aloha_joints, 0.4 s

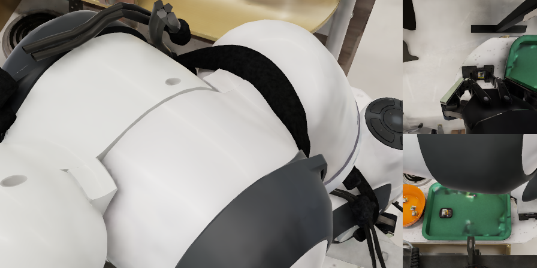R joints -22 60 -4 -101 10 160 -38, 542 -273 18, 0 0 -100, -7 100 0, 49. Camera 153 -209 954, 44 18 -88, 38 -93 0
[-0.384, 1.041, -0.074, -1.758, 0.167, 2.797, -0.655, 0.56]

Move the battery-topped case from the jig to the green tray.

[-0.382, 1.031, -0.072, -1.777, 0.167, 2.808, -0.654, 0.40]
